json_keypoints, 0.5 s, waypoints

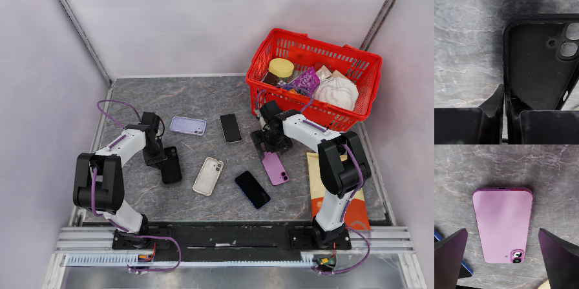R 313 -165 46, 19 7 -98, 32 -95 -1, 82. L 271 269 42, 17 2 -99, 24 -97 2, 1. Camera -155 11 968, 49 3 -87, 1 -100 -3
{"right": {"points": [290.3, -173.8, 163.8, 296.7, -116.5, 46.8, 329.0, -213.3, 45.7]}, "left": {"points": [251.0, 266.4, 160.1, 273.5, 258.6, 42.0, 268.5, 279.0, 41.5]}}

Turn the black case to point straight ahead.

{"right": {"points": [290.3, -173.8, 163.8, 296.6, -116.2, 46.8, 329.1, -213.5, 45.7]}, "left": {"points": [262.5, 268.2, 166.6, 290.5, 256.1, 50.1, 286.7, 275.7, 48.9]}}
